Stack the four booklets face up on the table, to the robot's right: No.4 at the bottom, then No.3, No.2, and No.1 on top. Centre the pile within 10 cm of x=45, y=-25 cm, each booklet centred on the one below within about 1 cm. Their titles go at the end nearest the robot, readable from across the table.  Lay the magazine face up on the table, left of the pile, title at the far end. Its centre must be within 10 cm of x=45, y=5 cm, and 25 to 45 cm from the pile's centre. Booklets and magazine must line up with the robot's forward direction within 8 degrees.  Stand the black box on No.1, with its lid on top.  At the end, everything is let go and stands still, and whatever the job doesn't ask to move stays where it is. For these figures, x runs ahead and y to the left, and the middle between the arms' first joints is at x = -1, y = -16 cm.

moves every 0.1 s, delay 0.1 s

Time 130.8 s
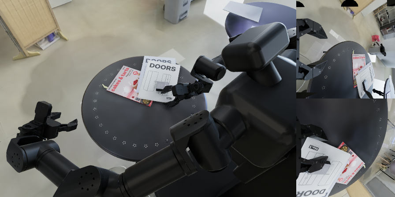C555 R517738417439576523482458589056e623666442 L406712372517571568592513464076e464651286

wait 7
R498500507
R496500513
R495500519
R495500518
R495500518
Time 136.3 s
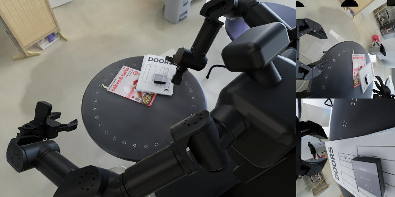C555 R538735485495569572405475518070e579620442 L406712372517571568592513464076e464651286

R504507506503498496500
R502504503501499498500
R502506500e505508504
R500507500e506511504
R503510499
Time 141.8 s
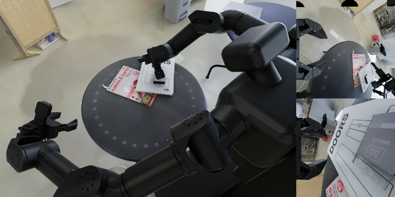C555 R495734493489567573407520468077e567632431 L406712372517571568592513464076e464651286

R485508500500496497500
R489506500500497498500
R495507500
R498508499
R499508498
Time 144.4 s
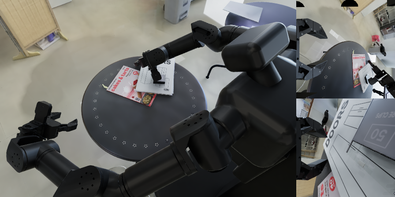C555 R490741494488567573409523465077e568646427 L406712372517571568592513464076e464651286

R501501499
R501501498
R502500498
R507500498
R512500499
R517500501498501498500
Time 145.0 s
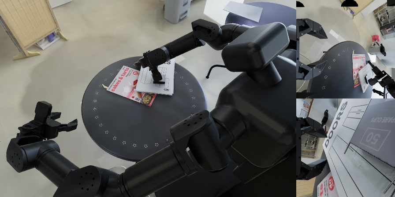C555 R492741493488567573409522464077e570645430 L406712372517571568592513464076e464651286

R521500502496502498500e519497519
R522500504495502498500e521498520
R522501504494502499500
R521501504495502497500
R522500504495502497500
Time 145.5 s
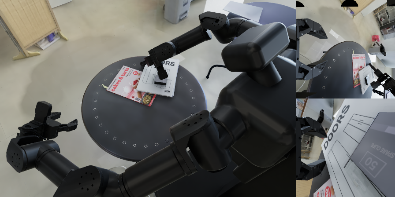C555 R501741493491574567409522464078e579642438 L406712372517571568592513464076e464651286

R523500504495502497500
R524500504495502497500
R523500503495502497500
R523500502495503497500
R523501502494503497500
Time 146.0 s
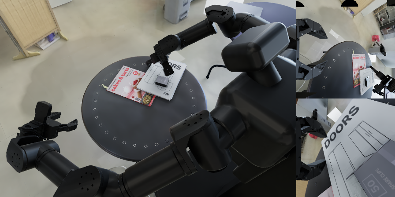C555 R512741492496580560409523464078e585638444 L406712372517571568592513464076e464651286

R522501501493502497500
R521501501493502497500
R518501501494503497500
R515500501495502497500
R510500502497501498500
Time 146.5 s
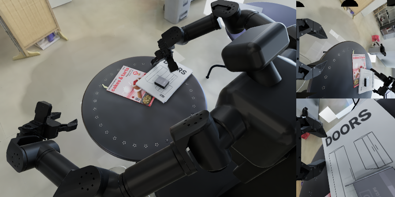C555 R519742491502587549409522464079e589636446 L406712372517571568592513464076e464651286

R509500503498502498500
R510500503497502498500
R511500503497501498500
R511500503497502498500
R511500503497502498500
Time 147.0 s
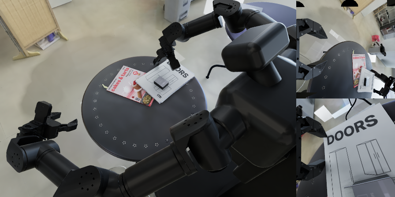C555 R523742490504590544409522464079e590635447 L406712372517571568592513464076e464651286

R508500503
R505499504
R504499504
R504499504
R503499504
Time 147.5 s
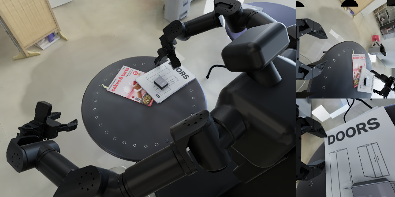C555 R524742490505591542409522464079e590635447 L406712372517571568592513464076e464651286

R503499504
R503499504
R503499504
R501500503
R501500503
R501500502
hold
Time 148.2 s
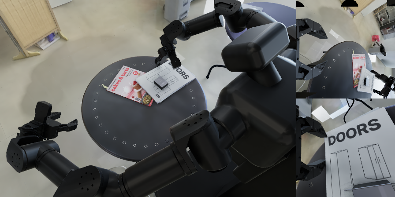C555 R525742490506590542409523464079e589635447 L406712372517571568592513464076e464651286

hold
R493498500
R486497500
R475497491
R469498483
R467498477
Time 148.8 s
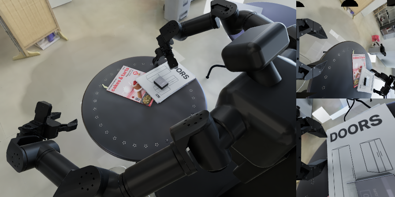C555 R518742488507590543409524465078e584636444 L406712372517571568592513464076e464651286

R468498478
R478499481
R487501484
R501501487498503501500
R508501485497504500500
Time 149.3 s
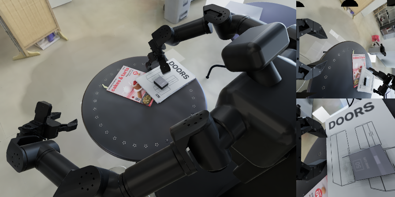C555 R511742480507590543409523466078e579638440 L406712372517571568592513464076e464651286

R513501486496505500500
R514501486496505500500
R515501486496505500500
R515501486496505500500e517504509
R515501487496506500500e516504508
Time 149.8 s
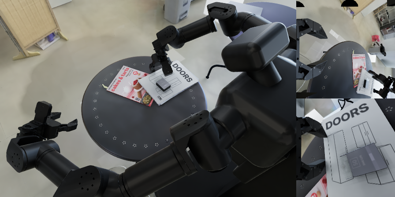C555 R519743475512592537406523474078e586637444 L406712372517571568592513464076e464651286

R514501487496506500500
R515500487496506499500
R515500487496506500500
R514501488497506500500
R514500488497506500500
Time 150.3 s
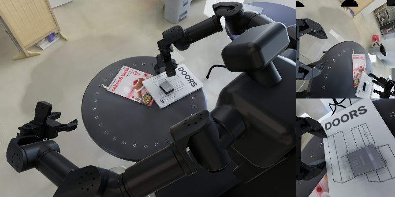C555 R526743470516594530404522483078e592638448 L406712372517571568592513464076e464651286

R514500487496506500500
R515500488496506500500
R508500492498503500500
R507500493498503500500
R508500492497504500500
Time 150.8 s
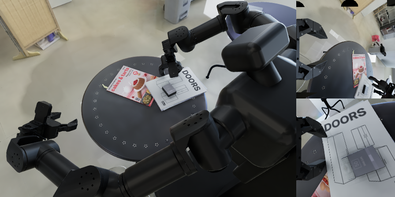C555 R533743465520595524403522491078e598638450 L406712372517571568592513464076e464651286

R509500492497504500500
R504500495
R503500495499502500500
R504500495
R505500494498502500500
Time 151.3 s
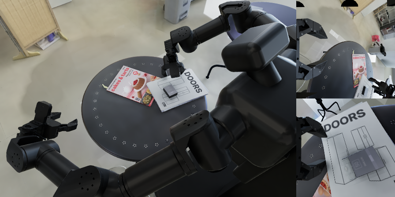C555 R537743463521595521403523495078e601638451 L406712372517571568592513464076e464651286

R505500494498503500500
R505500495498503500500
R503500496
R501500498
hold
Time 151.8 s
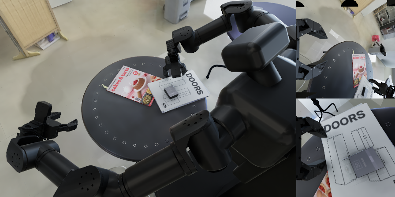C555 R539743461522596518403523498078e603638451 L406712372517571568592513464076e464651286

hold
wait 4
R505500493500503500500
R511499488500506500500
R514499486500506500500
R514499487500506500500
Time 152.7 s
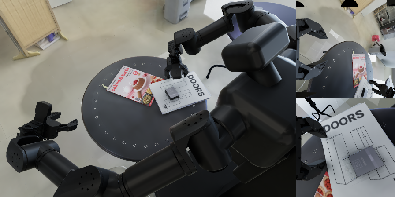C555 R543743457523596516403523504078e606639452 L406712372517571568592513464076e464651286

R513499487500507500500
R513499487500507500500
R513499486500507500500
R513499486500507500500
R512499486500507500500
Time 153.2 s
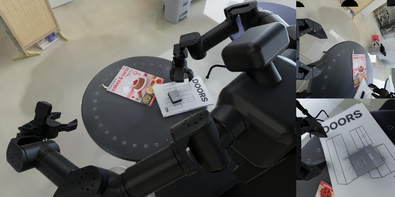C555 R550743450525596513404523517078e611640452 L406712372517571568592513464076e464651286

R512499486500507500500
R511499485500507501500
R510499485500507501500
R509499485500506500500
R509499485500506500500
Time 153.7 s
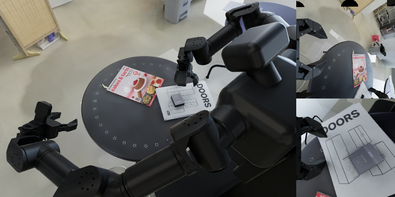C555 R555743443527596510407523528078e613642452 L406712372517571568592513464076e464651286

R509499484500507500500
R509499484500507501500
R505499491500504501500
R504499493500504500500
R504499492501505500500
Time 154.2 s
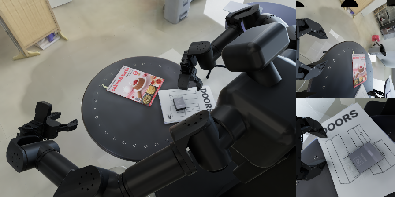C555 R560743436528596507411523539078e615644452 L406712372517571568592513464076e464651286

R504499490501504501500
R501499494
R501499497500502500500
R502499497
R502499495500503501500
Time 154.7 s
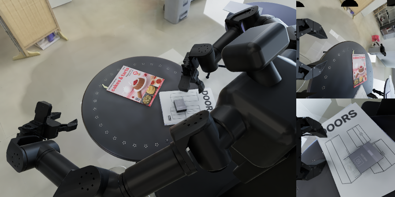C555 R562743432529596506413523543078e615645451 L406712372517571568592513464076e464651286

R502499494500503501500
R502499495500503500500
R501499497
R499499499
R498499500
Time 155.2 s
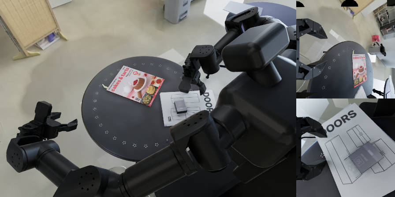C555 R563743429529596504415523546078e615646451 L406712372517571568592513464076e464651286

R498499501
R498499501
R498499501
R498499501
R499499502
R499499502
R499499501
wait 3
R499497505
R499494509
R494484515502497502500
R489476519502494504500
R480484518504489507495
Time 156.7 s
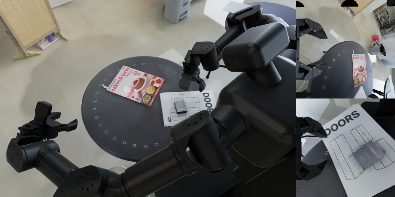C555 R562738433527596506413521544078e616643452 L406712372517571568592513464076e464651286

R474495517505486510495
R474501512505484509492
R475501513505485509495
R475501513505485509493
R476500514505485509495
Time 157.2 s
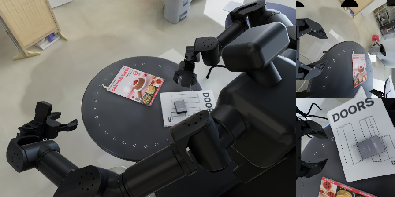C555 R546736442504598520402501518070e619638453 L406712372517571568592513464076e464651286

R475501514506485509493
R475501515506485509495
R475501514505485509492
R475501515505485509494
R475501515505485508492
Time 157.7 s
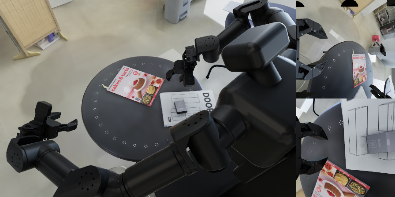C555 R532735449480594528402482488060e621636454 L406712372517571568592513464076e464651286

R476502514505485508495e499493501
R475501515506485509493
R475501514506485509495
R475501514505485509493
R475502514505485509495
